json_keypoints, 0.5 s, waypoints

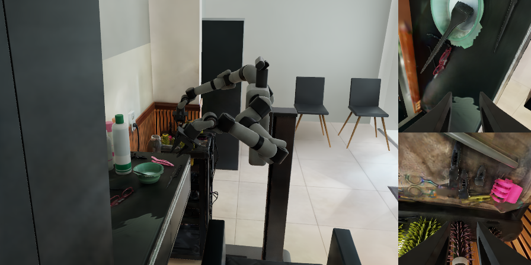R 501 -429 118, 8 -9 -99, 98 17 6, 28. L 327 537 339, 60 13 -79, -77 -16 -61, 29. Camera 54 1790 891, 13 -93 -34, -99 -14 0
{"right": {"points": [491.4, -418.5, 236.8, 477.6, -433.5, 116.2, 524.5, -425.2, 119.2]}, "left": {"points": [254.6, 521.7, 433.5, 307.5, 533.4, 323.7, 345.6, 541.3, 354.0]}}

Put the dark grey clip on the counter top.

{"right": {"points": [498.9, -421.4, 131.1, 483.6, -436.5, 10.6, 531.6, -428.0, 13.3]}, "left": {"points": [254.5, 521.8, 433.7, 307.1, 533.4, 323.6, 346.1, 541.6, 354.6]}}
